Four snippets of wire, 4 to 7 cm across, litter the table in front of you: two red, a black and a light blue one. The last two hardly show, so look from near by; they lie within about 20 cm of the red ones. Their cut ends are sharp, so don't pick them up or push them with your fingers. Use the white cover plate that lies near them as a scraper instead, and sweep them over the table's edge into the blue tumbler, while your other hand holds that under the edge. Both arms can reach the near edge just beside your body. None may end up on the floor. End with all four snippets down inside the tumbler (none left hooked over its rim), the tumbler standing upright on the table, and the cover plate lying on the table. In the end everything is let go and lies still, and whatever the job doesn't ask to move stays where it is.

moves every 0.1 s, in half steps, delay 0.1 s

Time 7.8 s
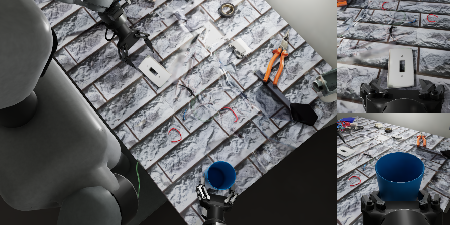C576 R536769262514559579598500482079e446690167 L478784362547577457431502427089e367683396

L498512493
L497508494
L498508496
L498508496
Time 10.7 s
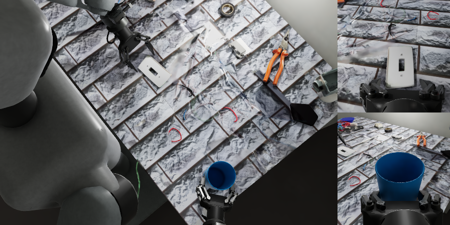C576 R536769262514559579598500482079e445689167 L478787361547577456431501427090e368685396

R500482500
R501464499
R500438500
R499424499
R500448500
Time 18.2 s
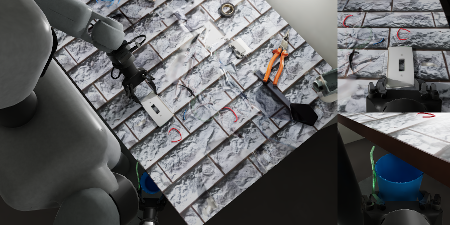C576 R482820260502559581600501498079e431699179 L482786325540578452422502437065e376697392

L520506461
L527504465
L528502463
L530502462
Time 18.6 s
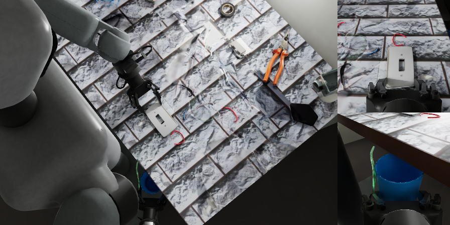C576 R482820260502559581600501498079e431699179 L486787317540578451421501438065e382703390

L530502462e544520494
L531502463501500501490e545518495
L530502465
L528502463
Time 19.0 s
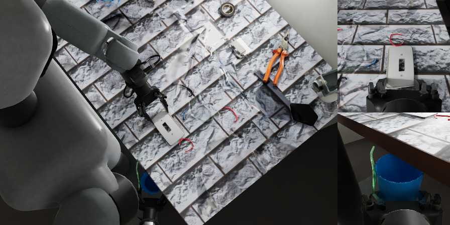C576 R482820260502559581600501498079e431699179 L493787309539578451421501438065e390707388

L527502465
L514488488
L502472510
L495450528
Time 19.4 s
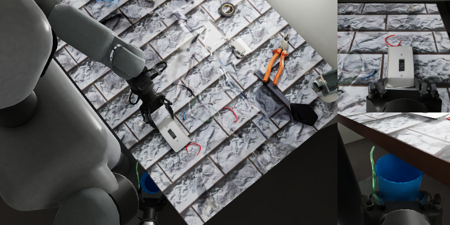C576 R482820260502559581600501498079e431699179 L496785305539578451421501439065e394709387

L496432531e489454539
L497422535e489448541
L494422536
L494438524
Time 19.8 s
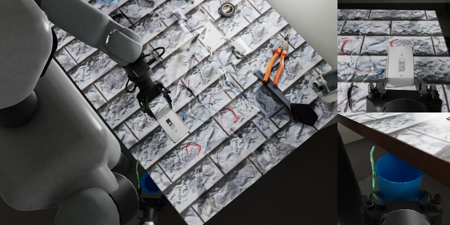C576 R482820260502559581600501498079e431699179 L494771313539578451421501438065e392701394

L498452520
L498474509e498476517
L500492506
hold
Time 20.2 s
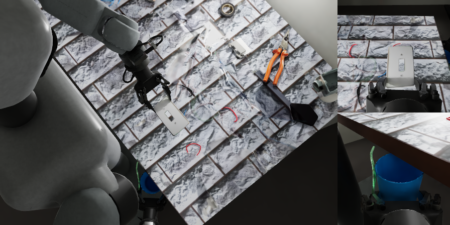C576 R482820260502559581600501498079e431699179 L494765315539578452421501438065e391696397

hold
hold
L507504501e501502499
L523514508497498500490e515506498
L549526515e537510499
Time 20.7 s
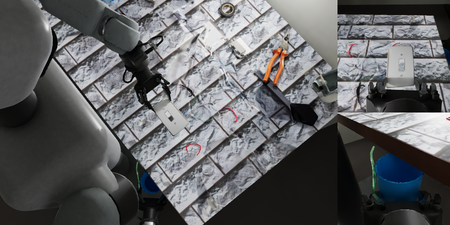C576 R482820260502559581600501498079e431699179 L495765315539578451421501438065e393697397

L572540528499496501490e558514496
L591548535499494501490e575516493
L606552541500494503490e587514491
L614550545500494503490e599510488
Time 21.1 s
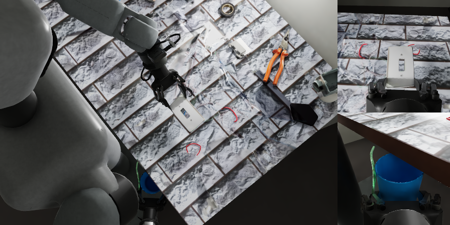C576 R482820260502559581600501498079e431699179 L512774321540577451423499436065e406699395

L621544549500492503490e601504485
L621542552501492501490e601496482
L620532550503494500490e601492479
L611524551504494501490e594486478
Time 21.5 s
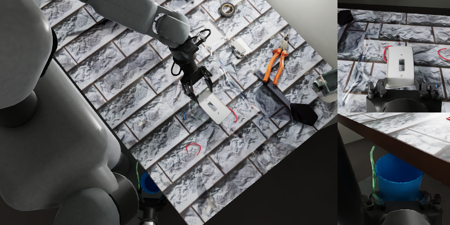C576 R482820260502559581600501498079e431699179 L536780329542577452425499434065e425699392

L600514548503494500490e583484478
L582508541504494498490e567484480
L559506533503496500490e549486482
L536502517e531492487
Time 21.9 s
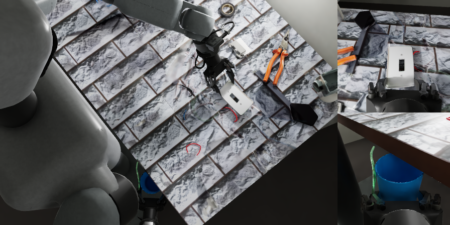C576 R482820260502559581600501498079e431699179 L553782336543578454427500431065e438697389

L515502511e513496495
L503502503
hold
hold
